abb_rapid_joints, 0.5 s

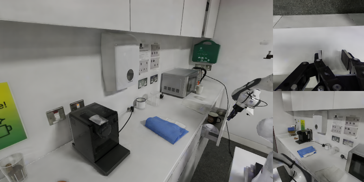R joints -97 36 27 -113 8 149 -82, 253 -588 -78, 34 1 -94, -1 100 1, 41. Camera 230 783 594, 60 -72 -35, -76 -64 0
MoveAbsJ [-97.3,36.0,27.4,-112.8,8.1,149.5,-81.6], vmax, fine, tool0;
g_MoveTo 40.6;

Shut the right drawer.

MoveAbsJ [-96.1,43.1,34.0,-107.8,13.0,154.1,-82.2], vmax, fine, tool0;
g_MoveTo 40.3;
